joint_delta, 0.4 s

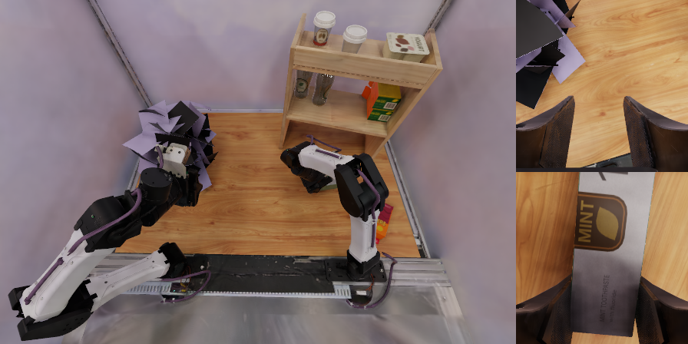R joints 32 117 80 -67 38 110, 321 -202 30, 16 -63 -76, -96 -28 3, 50. L joints -46 43 68 -60 -26 -18, 180 212 294, 83 -23 -52, -26 -97 1, 47. Camera -114 13 855, 51 2 -86, 2 -100 -1

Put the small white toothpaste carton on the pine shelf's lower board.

R558292467421541382480 L500500500500500500501
